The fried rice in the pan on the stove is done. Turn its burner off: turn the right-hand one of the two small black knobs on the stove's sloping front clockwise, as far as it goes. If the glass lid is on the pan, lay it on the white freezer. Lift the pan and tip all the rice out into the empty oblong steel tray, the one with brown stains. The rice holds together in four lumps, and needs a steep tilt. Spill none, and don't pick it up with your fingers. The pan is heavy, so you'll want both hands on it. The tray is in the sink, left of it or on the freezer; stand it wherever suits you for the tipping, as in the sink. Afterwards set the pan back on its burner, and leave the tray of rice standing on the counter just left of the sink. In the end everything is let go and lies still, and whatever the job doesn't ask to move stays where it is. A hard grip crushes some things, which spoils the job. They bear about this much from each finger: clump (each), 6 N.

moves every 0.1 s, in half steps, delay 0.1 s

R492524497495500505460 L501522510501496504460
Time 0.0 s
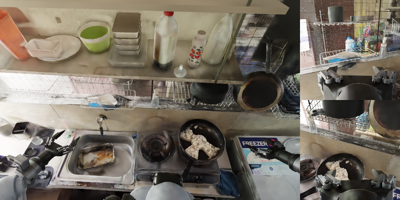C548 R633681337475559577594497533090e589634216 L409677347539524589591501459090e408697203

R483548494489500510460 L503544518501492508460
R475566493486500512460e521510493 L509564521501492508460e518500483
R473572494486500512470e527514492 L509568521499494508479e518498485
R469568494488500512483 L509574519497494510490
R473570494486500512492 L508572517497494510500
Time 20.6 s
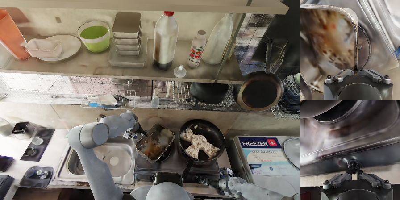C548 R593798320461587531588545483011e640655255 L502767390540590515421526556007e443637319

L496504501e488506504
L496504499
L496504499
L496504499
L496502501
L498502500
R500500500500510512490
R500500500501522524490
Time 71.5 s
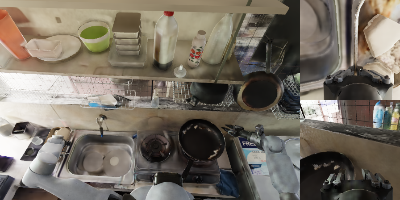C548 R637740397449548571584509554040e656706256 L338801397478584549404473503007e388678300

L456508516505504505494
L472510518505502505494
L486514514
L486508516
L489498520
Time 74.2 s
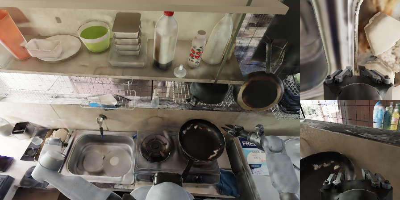C548 R637740397449548571584509554040e656706256 L329809400478583552405471505017e389687307

L499502496
L504484485
L509464477
L516440469
L521424465
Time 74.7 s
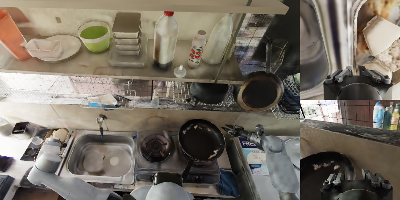C548 R637740397449548571584509554040e656706256 L330804397477583551405470506017e388683302

L518422471
L513428478
L510438484
L509450489
L505474493
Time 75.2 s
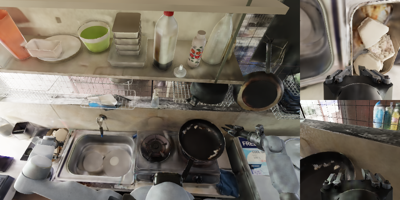C548 R637740397449548571584509554040e656706256 L333787391477583551405470505017e389669293

L502492498
hold
hold
hold
hold
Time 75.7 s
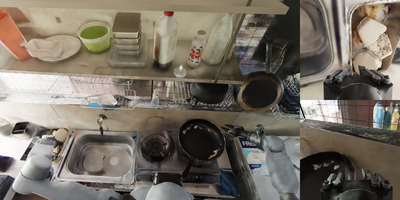C548 R637740397449548571584509554040e656706256 L333785391477583551405470505017e390667292

hold
hold
hold
hold
hold
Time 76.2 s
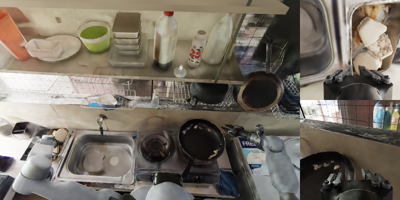C548 R637740397449548571584509554040e656706256 L333785391477583551405471505017e390667292

hold
hold
hold
hold
hold
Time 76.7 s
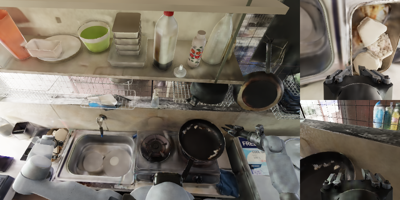C548 R637740397449548571584509554040e656706256 L333785391477583551405471505017e390667292

done
